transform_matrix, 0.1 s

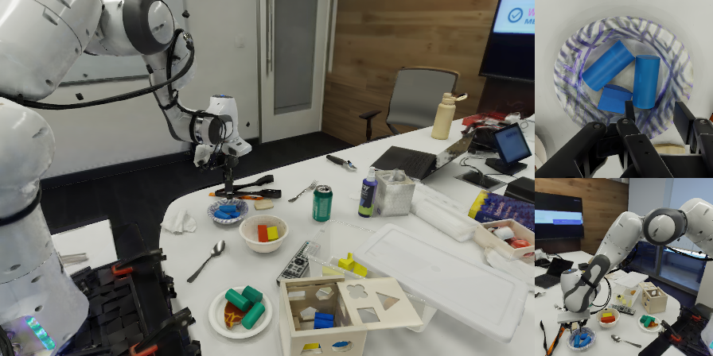R 533 408 85, 1 0 -100, 40 92 1, 41. Camera 137 -514 651, 46 76 -45, 86 -51 0
matrix: -0.915 0.403 0.008 0.533 0.403 0.915 0.003 0.408 -0.006 0.007 -1.000 0.085; gripper: 0.041

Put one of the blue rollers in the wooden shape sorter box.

matrix: -0.916 0.400 -0.001 0.528 0.400 0.916 0.005 0.412 0.003 0.005 -1.000 0.084; gripper: 0.040
